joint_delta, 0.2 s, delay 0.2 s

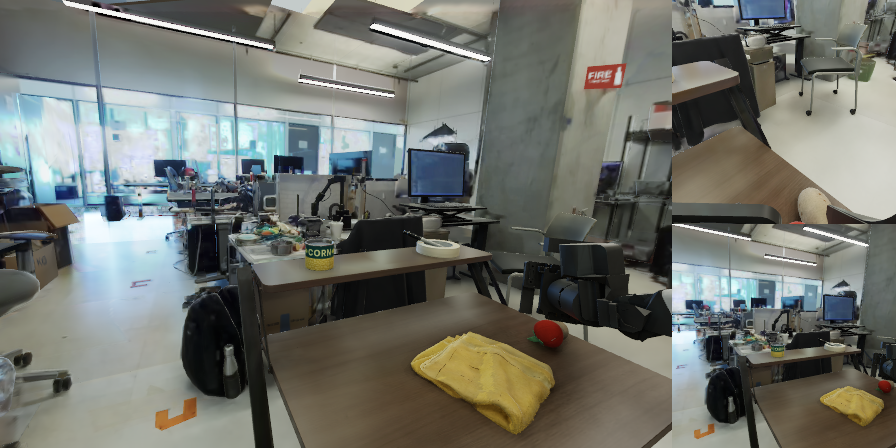R joints -6 177 145 17 36 10, 708 -165 74, 72 -67 -20, -68 -73 -3, 73. Camera 361 471 342, 90 -40 -18, -40 -92 3

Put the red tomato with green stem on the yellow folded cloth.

R502545533461514516490
